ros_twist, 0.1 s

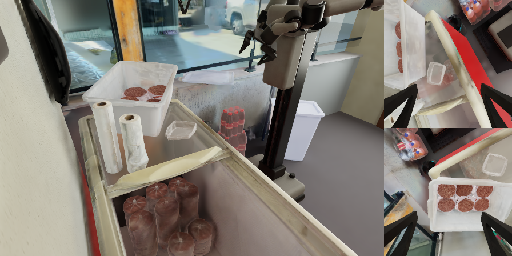R 531 -190 485, 2 -1 -100, 50 87 0, 89. L 425 167 334, 20 -57 -80, -76 43 -49, 89. Base. Camera 1072 841 538, -42 -75 -51, -87 49 0

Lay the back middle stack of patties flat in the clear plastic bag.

right_twist: {linear: {x: 0.000, y: 0.000, z: 0.000}, angular: {x: 0.00, y: 0.00, z: 0.00}}
right_gripper: {position: 0.089}
left_twist: {linear: {x: 0.000, y: 0.000, z: 0.000}, angular: {x: 0.00, y: 0.00, z: 0.00}}
left_gripper: {position: 0.089}
cmd_vel: {linear: {x: 0.046, y: -0.015}, angular: {z: -0.01}}
